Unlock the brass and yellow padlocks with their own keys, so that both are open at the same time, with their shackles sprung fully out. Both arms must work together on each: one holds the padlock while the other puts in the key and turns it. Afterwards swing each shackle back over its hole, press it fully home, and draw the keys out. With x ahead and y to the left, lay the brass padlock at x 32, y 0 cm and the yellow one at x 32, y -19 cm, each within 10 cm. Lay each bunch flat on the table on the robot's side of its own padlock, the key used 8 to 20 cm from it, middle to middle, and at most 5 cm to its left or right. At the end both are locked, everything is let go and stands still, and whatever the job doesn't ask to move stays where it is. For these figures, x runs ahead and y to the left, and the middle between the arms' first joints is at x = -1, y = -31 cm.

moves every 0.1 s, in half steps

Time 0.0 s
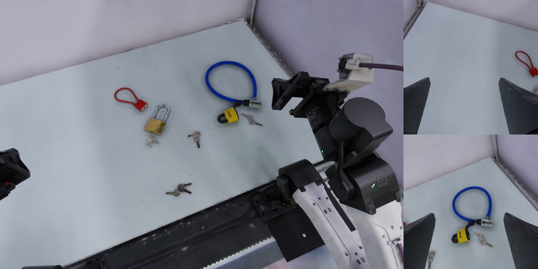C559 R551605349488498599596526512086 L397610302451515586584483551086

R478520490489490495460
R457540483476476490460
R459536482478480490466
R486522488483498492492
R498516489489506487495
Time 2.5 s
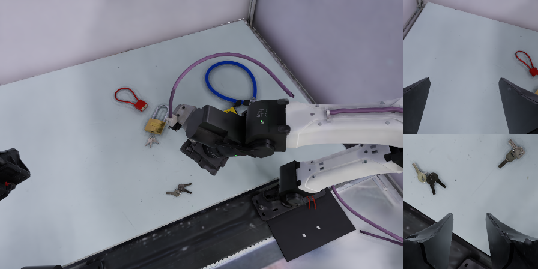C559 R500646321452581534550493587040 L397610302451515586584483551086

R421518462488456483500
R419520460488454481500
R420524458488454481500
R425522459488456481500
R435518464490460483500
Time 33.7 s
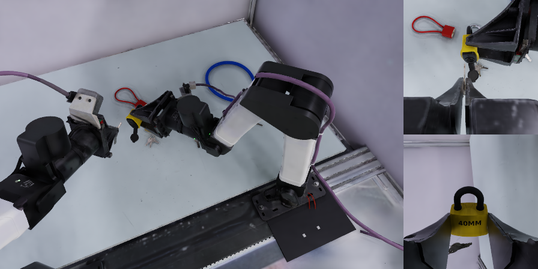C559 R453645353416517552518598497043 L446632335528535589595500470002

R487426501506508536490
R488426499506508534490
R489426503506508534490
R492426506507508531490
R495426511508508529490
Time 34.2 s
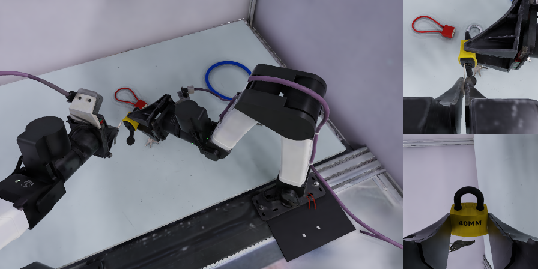C559 R451645351416515552514599495043 L446632335528535589595500470002

R497428514509508529490
R497428514509508529490
R497428514509506529490
R497434512508506525490
R496444507507504520490
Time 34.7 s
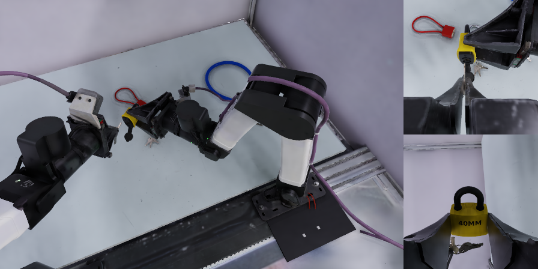C559 R451642352417510555509599496043 L446632335528535589595500470002

R497454505506502516490
R497460503507500514490
R496468501506500510490
R496478501502500507490
R496486501
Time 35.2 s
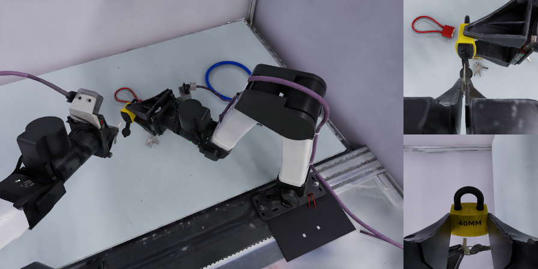C559 R451637353417503556503600499043 L446632335528535589595500470002

R496490499
R496492499
R498494500
hold
hold
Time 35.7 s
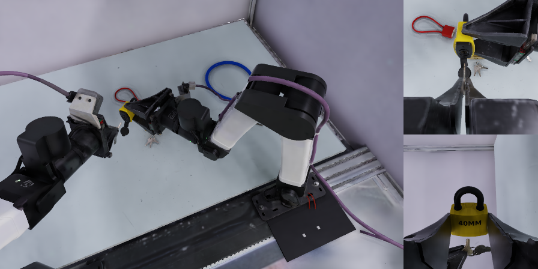C559 R451636353417502556501600499043 L446632335528535589595500470002

hold
R500504500
R500508500
R500508500
R500506500
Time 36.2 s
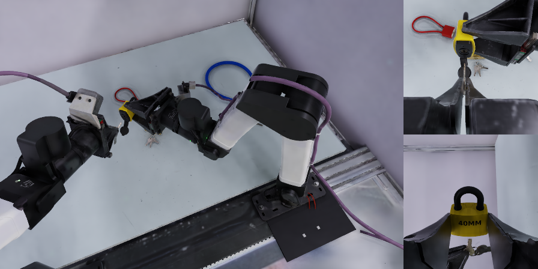C559 R451635353417502556501600499043 L446632335528535589595500470002

R500506500
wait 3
R498502491500496500490 L500502500
R494502484 L498502501
R491502477500494500490
R490502475500492500490
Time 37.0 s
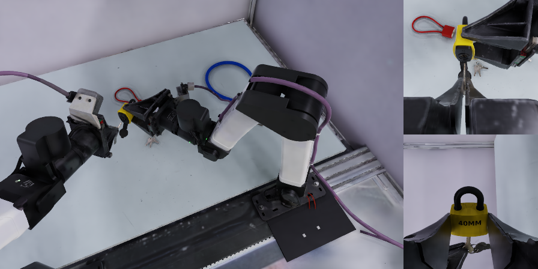C559 R450636351416502555502600499043 L446632335528535589595500470002

R494502484
R495502486
R494502484500494500490
R494502484
R494502484
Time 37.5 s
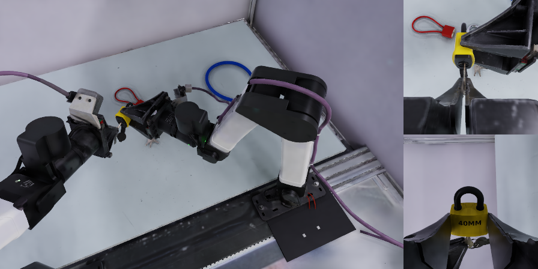C559 R449636348415502553502600499043 L446632335528535589595500470002

R494502482502494500490
R494502482
R496502485
R496502485
R496502485
R495502486
R495500486
R495500486
R495500486
R495500486
R497500489
R497500489 L496502499
R497500489 L492502498
R497502489 L490502500
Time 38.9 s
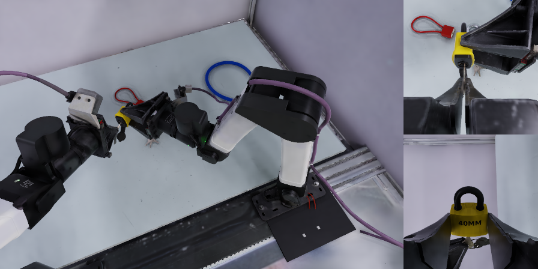C559 R449636348416502553502600499043 L446632335529535589595499469002

R497502489 L485502501
R497502489 L489502502
R504506507 L493504502
R506506516499506498490 L496504501
R507506514499506498490 L500502500
R507506514
R505506514
R505506512 L496502501
R504506509 L494502501
R504506509 L494502501
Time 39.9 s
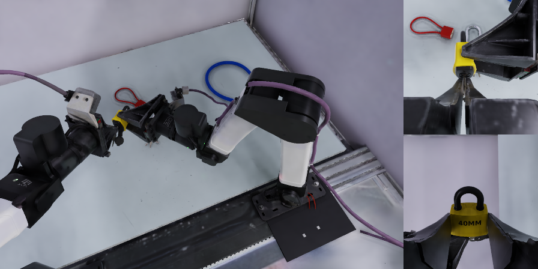C559 R448635345413501550501600500043 L446632336530535589595498468001

R504506507 L494502501
R504506507 L494502501
R504506507 L494502501
R502506507 L496502499
R502506507
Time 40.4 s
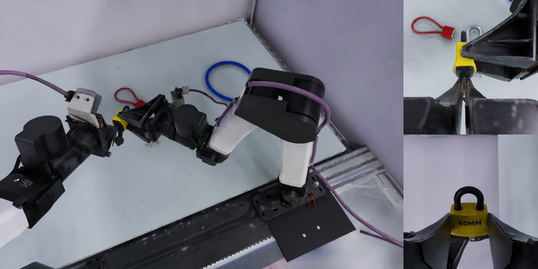C559 R448635345413501550501600500043 L446632336529535589595499469001

R503504505
R503504505
R503506505
R503504505
R503504505
R501504504
R503504505
R501504504
R501504502
R501504502
hold
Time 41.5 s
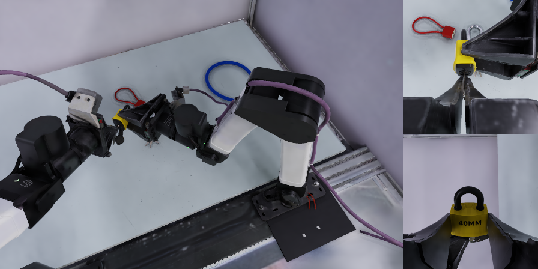C559 R448635346414501550501600499043 L446632335529535589595500469002

hold
hold
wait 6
L501498506
L503498511
L504498515
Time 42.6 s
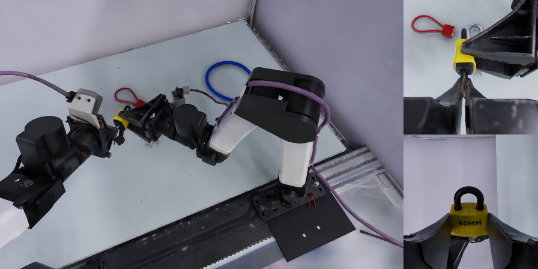C559 R448636346414502551502600499043 L446633335529536589595500469002

L506498520
R500494498 L507494524
R499490496 L506490526
R497484495503496505490 L505484524
R496482493502496507490 L504482519
